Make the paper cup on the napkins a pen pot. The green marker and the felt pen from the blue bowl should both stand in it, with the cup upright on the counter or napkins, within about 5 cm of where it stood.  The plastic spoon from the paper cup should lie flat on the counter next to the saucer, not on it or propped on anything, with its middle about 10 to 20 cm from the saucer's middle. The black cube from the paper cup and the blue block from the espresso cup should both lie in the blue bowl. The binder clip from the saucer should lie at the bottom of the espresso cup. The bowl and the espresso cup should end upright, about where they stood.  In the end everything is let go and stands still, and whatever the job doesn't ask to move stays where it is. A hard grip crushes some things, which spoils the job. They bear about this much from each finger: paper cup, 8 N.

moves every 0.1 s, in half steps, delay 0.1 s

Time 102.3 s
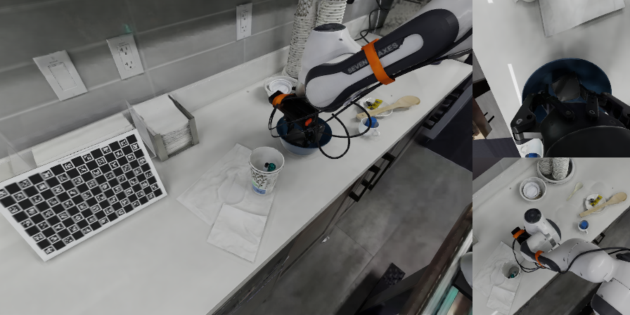C548 R550638396500600500444500583074e617508321

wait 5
R499492503
R499480503
R501450502
R501418502
R519390504
R539374508501502494500
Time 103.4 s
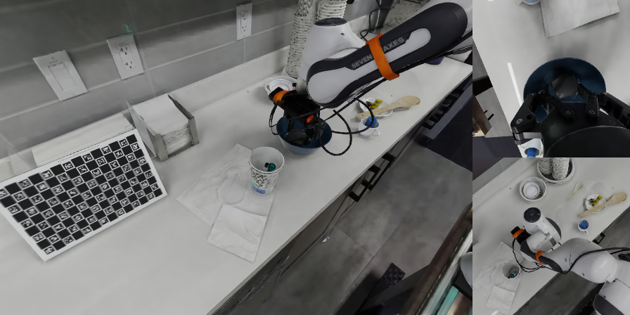C548 R550633397500600501442499582074e620507320

R564390510503502493500
R581412511504502492500
R589438508503502491500
R597464506503502491493
R600480503503502491493
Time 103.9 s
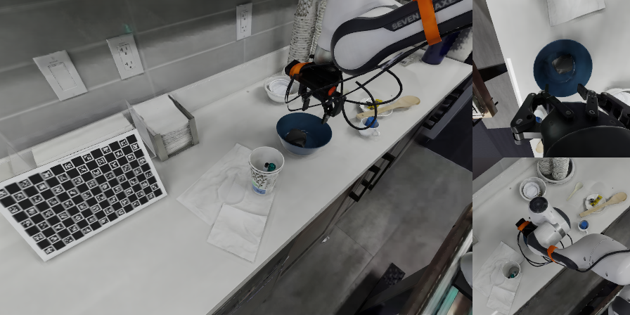C548 R561616402503600504440499580073e631500317

R604490506503502491495
R580492502503502493500
R580496505504502495493
R582500508504500495493
R591504512505498497493
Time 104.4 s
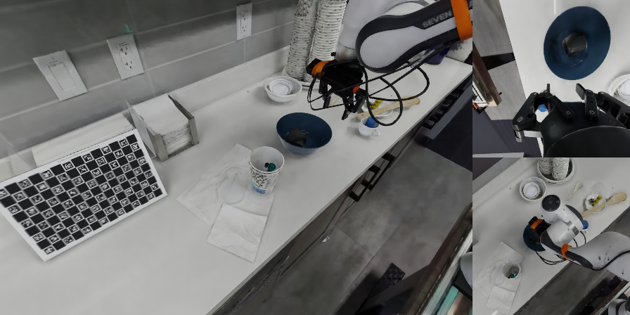C548 R578615404510599506440501580059e640497315

R577502512
R579502515506498498486
R582502515506498498486
R588504517508496497486
R575504515506496498495
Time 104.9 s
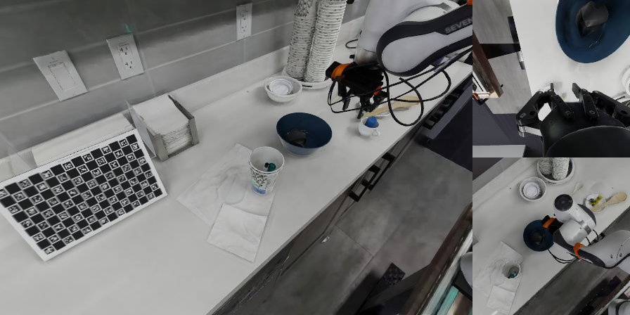C548 R593616407513599508439502579048e646496315

R566502514506496498500
R558500512
R551500512
R545500511506498501500
R538498511
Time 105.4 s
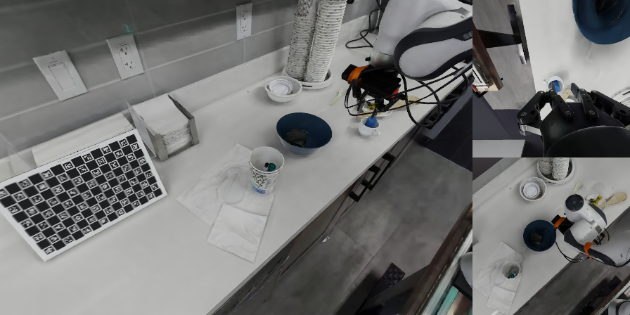C548 R605617409516598510438502578045e651495314

R530498509
R522496507
R520496508503498501500
R520496508
R521498510
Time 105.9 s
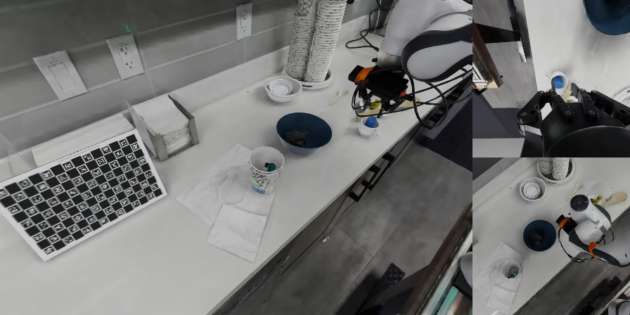C548 R609618410517598511437502578045e653495313

R524498511
R521496510
R515496509
R510494508
R506494506
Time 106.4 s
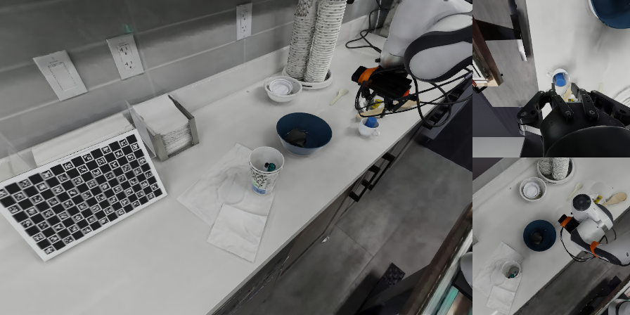C548 R612618410517598511437502578045e653495313

R506494506
R506496506
R505496504
R504496502
hold
hold
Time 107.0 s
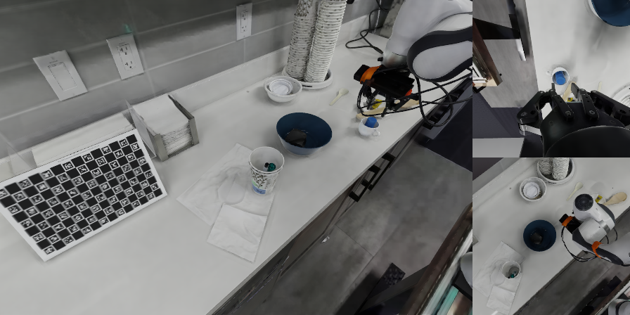C548 R613617411516598512437500578045e655495313

hold
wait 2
R499508503
R501512504
R504526507
R507536510
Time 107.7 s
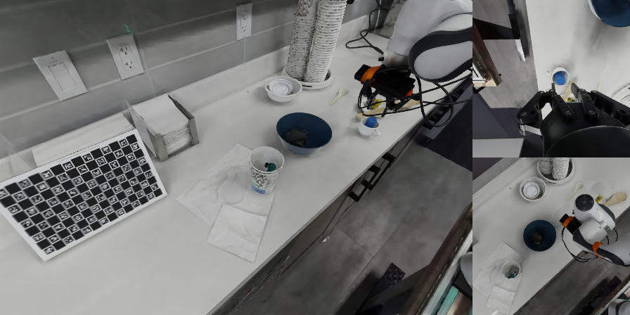C548 R613618411515598513437500577045e655495313

R507538510
R506538513
R503534512
R503532512
R502530511
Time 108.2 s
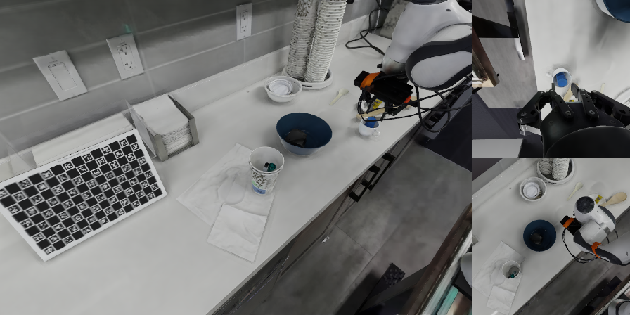C548 R614622411516598513436500577045e653495314

R502528511
R501526509
R501526509
R500522507
R499516506
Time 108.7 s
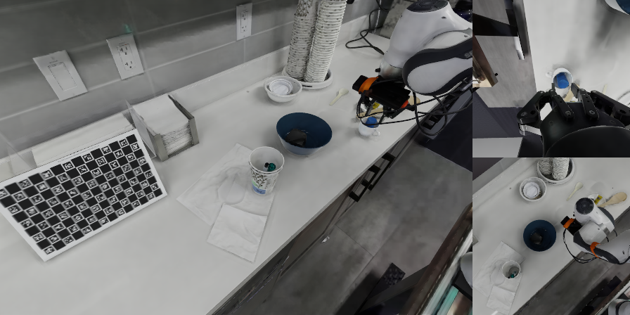C548 R615625412516598514436500577045e650496316

R497514507
R496510505
R496510505
R496510505
R497508507500502500460
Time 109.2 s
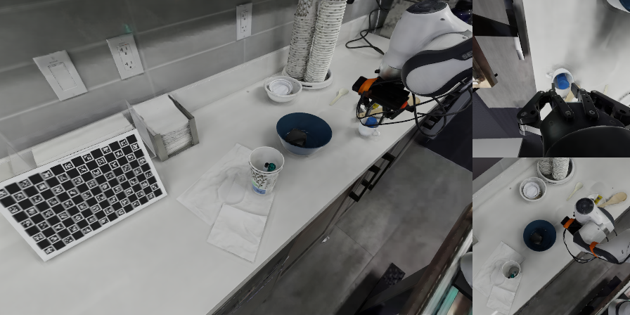C548 R615626412516598513436500577045e650496316

R497506507502502499460
R497502507502500499460
R496500505502502499467
R498498504500502500471
R498498501500502500471
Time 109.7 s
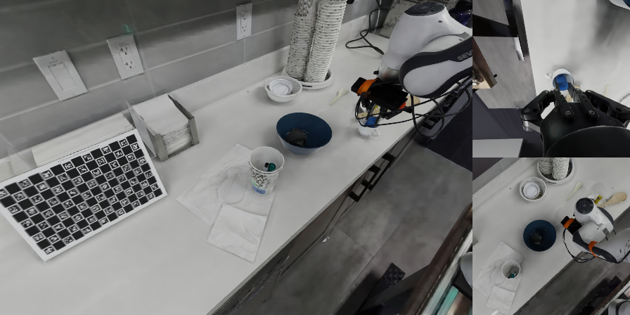C548 R615628413516598513437500577028e648496317

R498498501500500500471
hold
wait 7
R501492497
R501484497
R501462497
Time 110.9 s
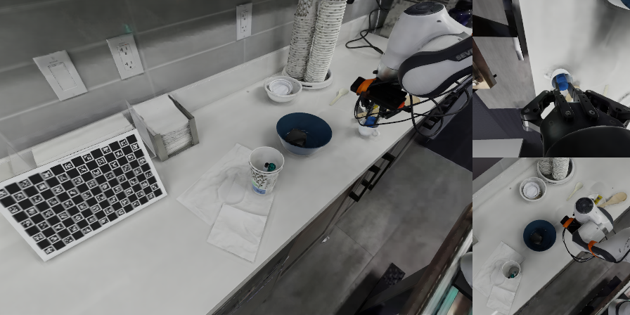C548 R614627414516598514437499577028e649496317

R502440496
R499414491497498502490
R495396489493494504490
R485386484488484510490
R473384482482474517490
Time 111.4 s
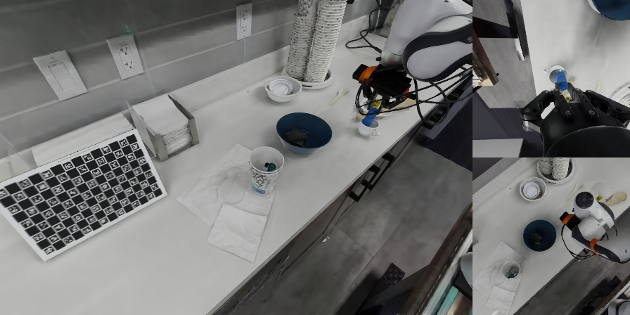C548 R613617414515598513436500577028e652495314

R453404476474468522490
R435424471469464525490
R418460470467462522490
R406488471466464518490
R423506481473470510490
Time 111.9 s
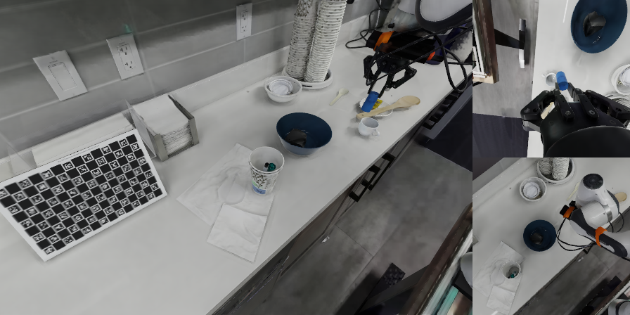C548 R602601410498600498423500564028e657495311

R420520488474472508490
R418524492473470506490
R426522493476474507490
R422520494476472507490
R416520493474472508490
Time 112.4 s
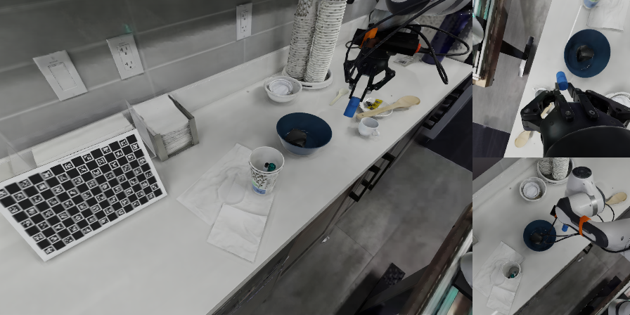C548 R586603406491597480412502548028e643498318

R425516492476474507490
R422520494474472508490
R419524493472472509490
R431522497477476508490
R438540500476476507490
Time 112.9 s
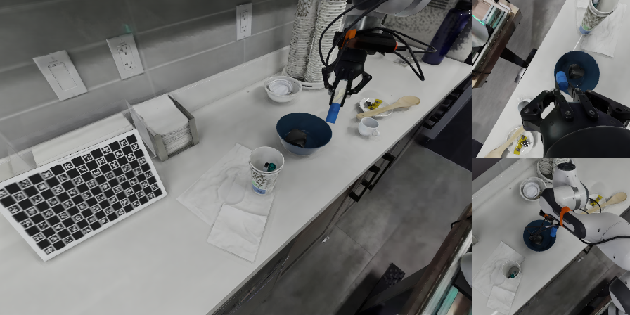C548 R570606402488592463405501532028e630504326

R442556500476474507490
R461546502482480505490
R476556507487486502490
R488556508490490499490
R495552503490492499490
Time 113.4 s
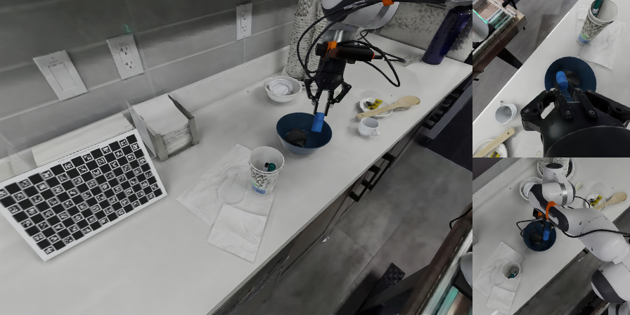C548 R563615402489588453402500522028e621512333

R497540502493494500490
R498534501494496499490
R500528500
R500524500
R500522500
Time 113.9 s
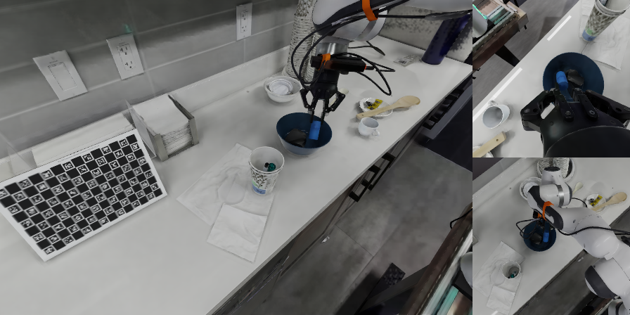C548 R563623402490586450402500519028e618516337

R499522503
R498518504
R499520506
R497522507
R497518507
